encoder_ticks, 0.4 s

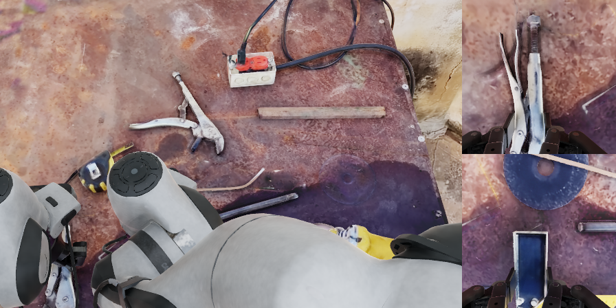R joints 74 24 -23 -127 19 147 24, 349 134 41, -1 1 -100, 22 -98 -1, 39. L joints -13 4 19 -163 2 165 3, 352 334 17, -1 2 -100, 2 -100 -2, 39. Camera 72 33 968, 46 -3 -89, -8 -100 0
2890,2316,1789,608,2260,3716,2325,39,1903,2090,2264,193,2068,3929,2083,39

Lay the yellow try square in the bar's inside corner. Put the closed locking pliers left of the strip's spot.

2954,2323,1772,592,2275,3737,2520,0,1896,2088,2256,194,2028,3932,2119,0
